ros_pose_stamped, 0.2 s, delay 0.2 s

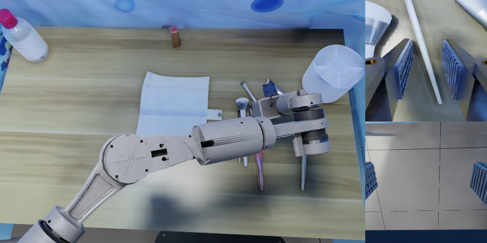R 394 -415 131, -1 2 -100, 100 -3 -1, 81. L 538 -72 27, 34 -1 -94, 24 -97 9, 28. Camera 235 92 768, 33 7 -94, 6 -100 -5
right_pose: {position: {x: 0.3935, y: -0.4148, z: 0.1309}, orientation: {x: -0.716, y: -0.698, z: -0.005, w: 0.012}}
right_gripper: {position: 0.0806}
left_pose: {position: {x: 0.5378, y: -0.0721, z: 0.0274}, orientation: {x: 0.977, y: 0.128, z: 0.169, w: 0.026}}
left_gripper: {position: 0.0278}

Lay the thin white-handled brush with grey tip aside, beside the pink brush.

right_pose: {position: {x: 0.3937, y: -0.4147, z: 0.1311}, orientation: {x: -0.716, y: -0.698, z: -0.005, w: 0.012}}
left_pose: {position: {x: 0.5381, y: -0.0708, z: 0.0207}, orientation: {x: 0.977, y: 0.130, z: 0.170, w: 0.025}}
left_gripper: {position: 0.0293}
